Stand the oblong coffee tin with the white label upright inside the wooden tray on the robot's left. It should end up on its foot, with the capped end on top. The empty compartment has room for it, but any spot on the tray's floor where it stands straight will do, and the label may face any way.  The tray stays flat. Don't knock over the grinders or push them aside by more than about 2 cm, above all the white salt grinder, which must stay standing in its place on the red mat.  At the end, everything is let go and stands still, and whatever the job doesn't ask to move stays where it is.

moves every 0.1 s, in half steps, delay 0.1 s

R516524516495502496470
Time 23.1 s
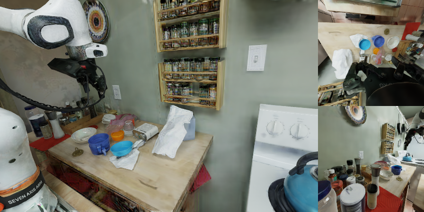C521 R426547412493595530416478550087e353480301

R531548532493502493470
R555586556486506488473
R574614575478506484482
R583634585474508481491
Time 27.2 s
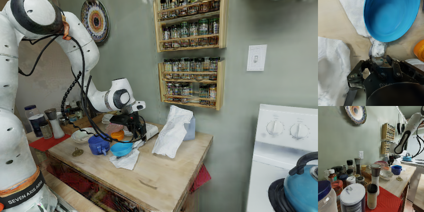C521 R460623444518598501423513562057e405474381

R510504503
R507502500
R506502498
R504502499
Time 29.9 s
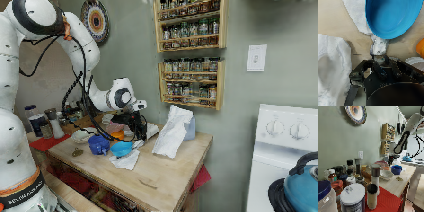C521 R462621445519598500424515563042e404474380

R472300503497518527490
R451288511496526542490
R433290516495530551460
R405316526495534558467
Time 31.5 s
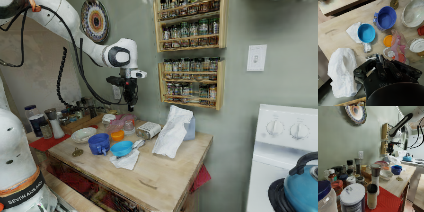C521 R453581449492600496438498578017e392465365

R549600475516466471536
R547606476515464470527
R539598482513466473519
R531588485511470477510
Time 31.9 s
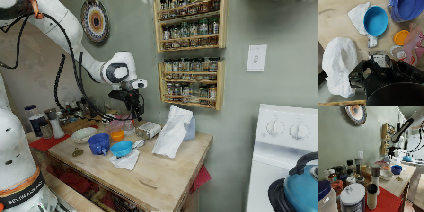C521 R460595447507600505427502568051e394466367

R523566491507480485500
R518548494504488492500
R513526498500494497500
R512510499
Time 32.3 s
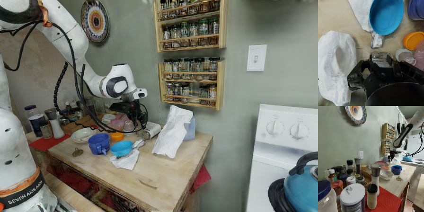C521 R463606446514599509421505561057e398468370

R510502497
R512498499
R512498499
R512498499
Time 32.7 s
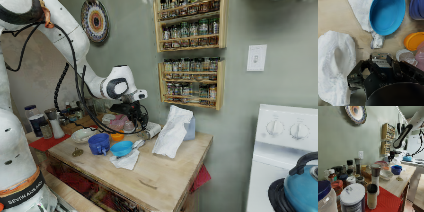C521 R463607445514599509421505561057e398468371

R510498500
R507498500
R504500502
hold
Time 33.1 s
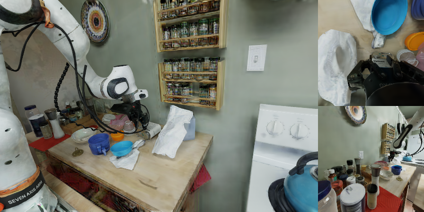C521 R464606445514599509420506560057e399468371

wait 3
R501530504
R503556510
R502570513
R505574514
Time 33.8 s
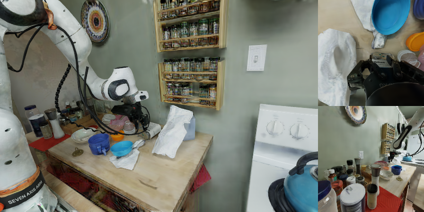C521 R464610446514599509420506560057e400469373

R508568514
R509554513
R508542511
R507532510
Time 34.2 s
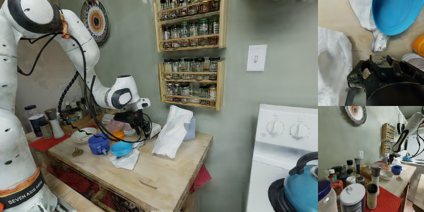C521 R465620446514599509419506559057e406474379

R504522509
R504518509
R503516510
R501516509
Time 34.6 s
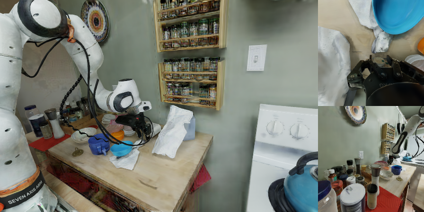C521 R466624447514599509419506559057e408476382

R501514509
R503510510
R504504512
R503500510
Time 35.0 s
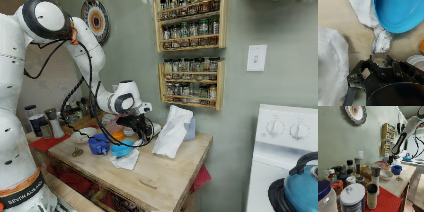C521 R466626448514599509419506559057e409477384

R500500507
R499500506
R498500504
R498498504
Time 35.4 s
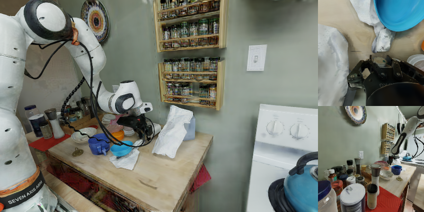C521 R467626448514599509419506559057e410478384

R498498504
R498500504
hold
hold
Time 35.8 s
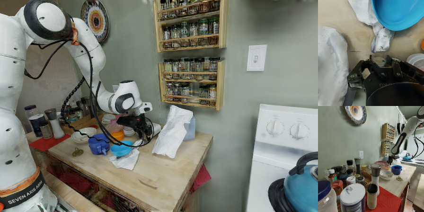C521 R467626449514599509420506560057e409478384

hold
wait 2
R501500502501502502491
R502500503501502502491
R501500502501500502460
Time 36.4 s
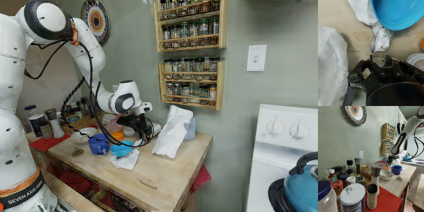C521 R467626449514599509420506560051e409478384

R501500502501500502460
R500500500501500502460
R500500500500500503460
R500500500500500503460
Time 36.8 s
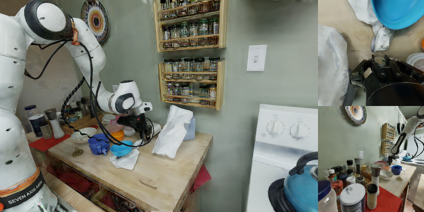C521 R467626449515598509420506560042e409478385

R500500500500500503460
hold
hold
hold
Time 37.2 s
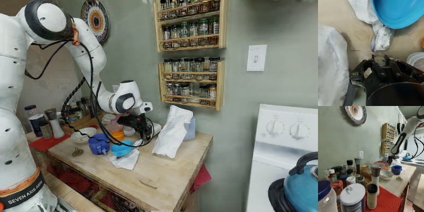C521 R467626450514599510421505561042e410478384

hold
R498496497
R498492497
R496482498
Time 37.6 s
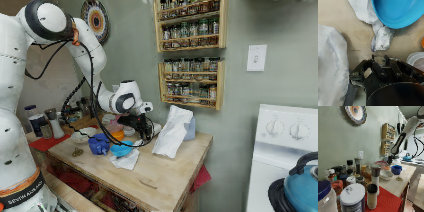C521 R467626450514599510421505561042e410478384

R496474498
R496462498
R495452496
R497454495
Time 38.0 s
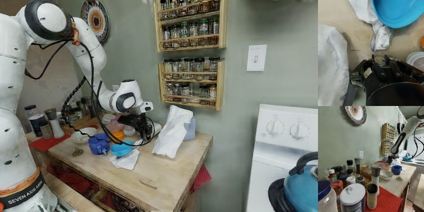C521 R467625450513599509421505561042e410478384

R498458497
R497466495
R497472495
R497474495
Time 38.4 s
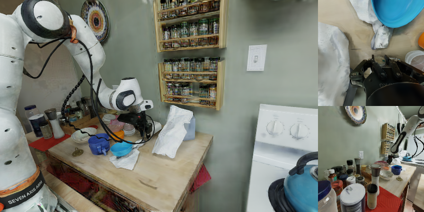C521 R467623450513599509421505561042e409477383

R497474495
R495476494
R495482494
R494490492
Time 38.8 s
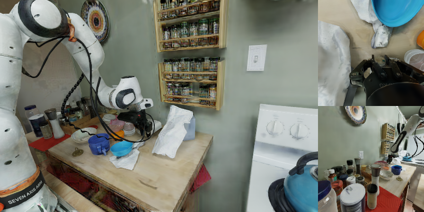C521 R468620450513599509420505560042e408476382

R494496492
R497502495
hold
R501504502
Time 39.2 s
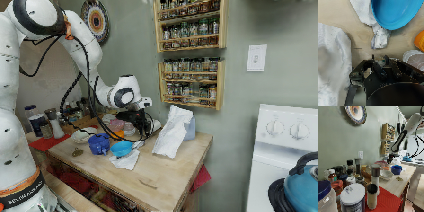C521 R467619449513599509420505560042e407475380

R502502503
R503502505
R503502505
R503502505
R503502505
R503502505
R503502505
R503502505
R503502505
R503502505
R503502505
R502502503
R502502503
R501504502
R501504502
R501492502
R501478502
R500452500
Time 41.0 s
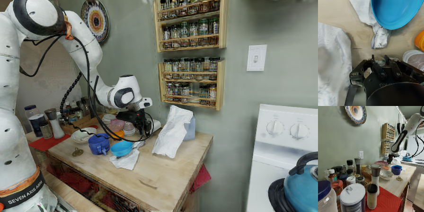C521 R467619449513599509420505560042e406474380

R496426498
R485390493497508512490
R475362489493516525490
R457338491490524537490
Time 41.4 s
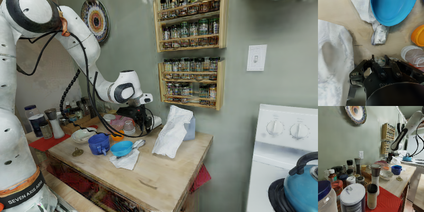C521 R468612451512599509422503563042e404472377

R444328494488528545490
R422334502489532550490
R407346508488534553490
R388368516487536554490
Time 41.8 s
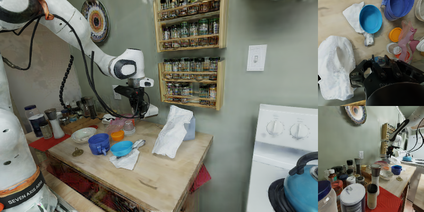C521 R460588452490599506432489573042e397467370

R376384523484538553490
R365402531482538554490
R358414535481540553490
R353428539481540553490
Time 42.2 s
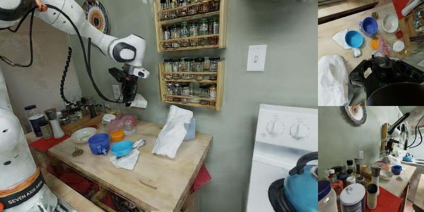C521 R442572458464593506450476583042e395466367

R350438541481538553490
R345448542480538554490
R345456542480538554490
R345468545478538555490
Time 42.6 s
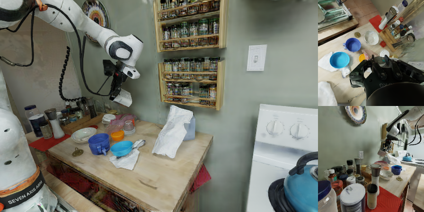C521 R420563467442581511474469591042e394466368

R344478543478536555490
R341490543476536556490
R341496543476536556490
R342504544475536555490
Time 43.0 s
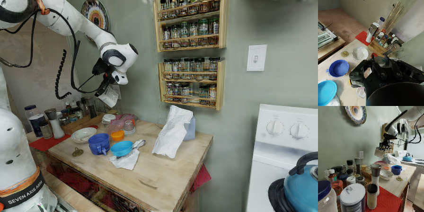C521 R397559477424562519499470595042e393467370

R346510546477536554490
R349520550477538554490
R351526550477538554490
R354538551477536554490
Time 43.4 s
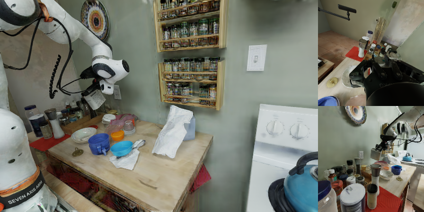C521 R374559487414540531524478595042e392468374

R357546551477534554490
R362560552479526540490
R367572551484516526490
R388580543488506514490
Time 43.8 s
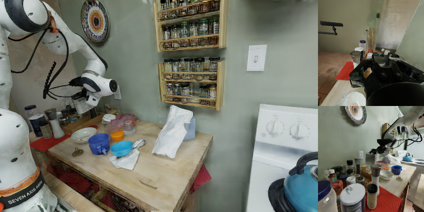C521 R353566496412521543543493590042e391471382

R408582539493502507490
R440574533496500505490
R462568530
R481552521
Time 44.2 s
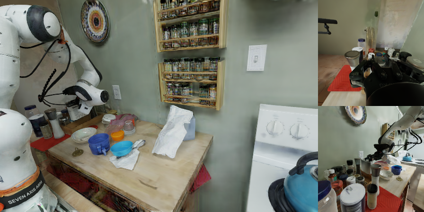C521 R339578501413520545545497589042e391477391

R486538515
R490520510
R489506505
R488498504
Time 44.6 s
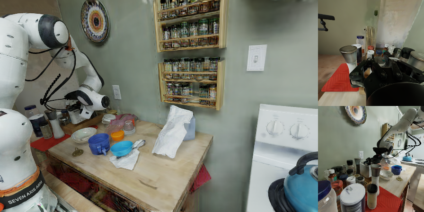C521 R339585503413519545546497589042e393481397

R488494501
R487494499
R489496498
R490498497
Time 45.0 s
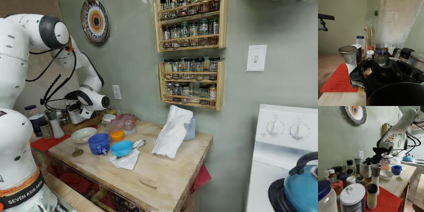C521 R338585503413519545545497589042e393481397

R496498498
hold
hold
hold
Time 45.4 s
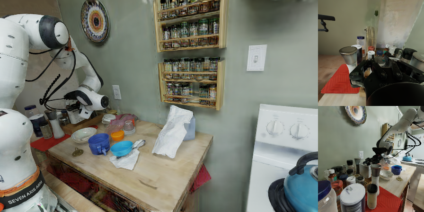C521 R337585503412518544545498589042e393481397

hold
hold
hold
hold
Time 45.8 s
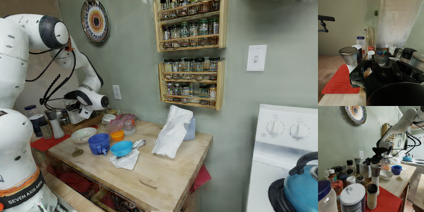C521 R337585503412519545545499589042e393481397

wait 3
R500504497
R500510497
R500516497
R500518497
R500524497
R498528497
R498532497
R496534498
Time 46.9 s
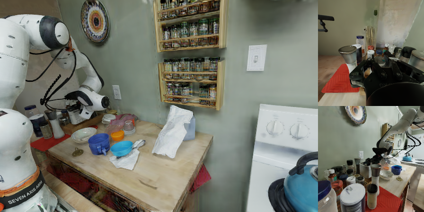C521 R338586503413519545546500589042e393482398

R497536500
R496536501
R497536502
R496536505
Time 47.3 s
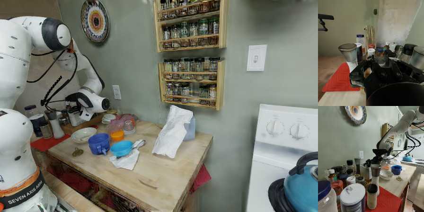C521 R338589502413519545546501589042e394483399

R496534505
R496532505
R496532505
R496534505
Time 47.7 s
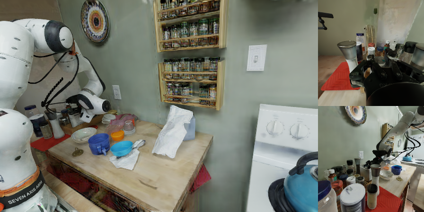C521 R338592502413519545546501589042e394485401

R496534505
R495536503
R495536503
R495536503
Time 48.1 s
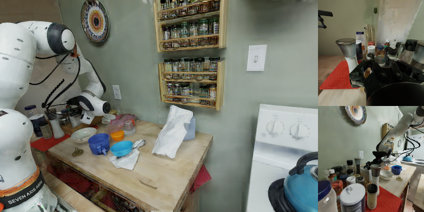C521 R338595502413519545546501589042e395486402

R496536505
R496536505
R496536505
R495534503
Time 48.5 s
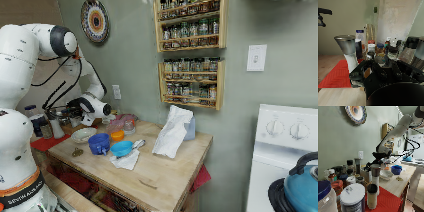C521 R338598503413519544545501589042e396488404

R500500500500500500490
R500500500
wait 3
R499504498
R499504498500500500521
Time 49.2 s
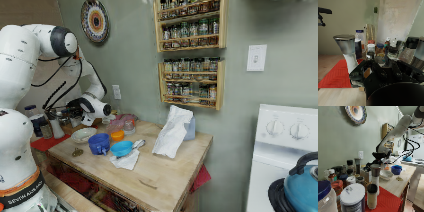C521 R338598503412519545545501589042e396488404

R499504498500500500521
R499504498500500500521
R500504497500500500514
R499506496500500500506
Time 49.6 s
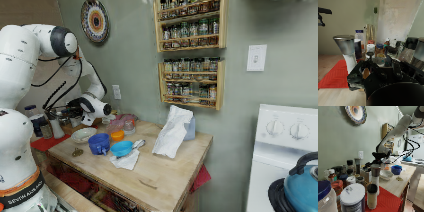C521 R338597504413519545545500589060e396488404

R499506496
R499506496
R499506496
R499506496
R499506496
R499506496
R500504497
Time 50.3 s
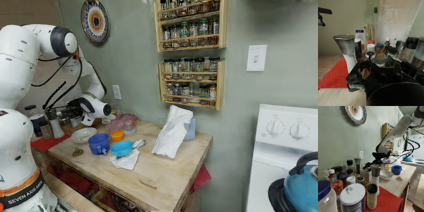C521 R338598503412519545545500589063e396488404

R502488499
R503474498
R523436488
R541398478
R566372462
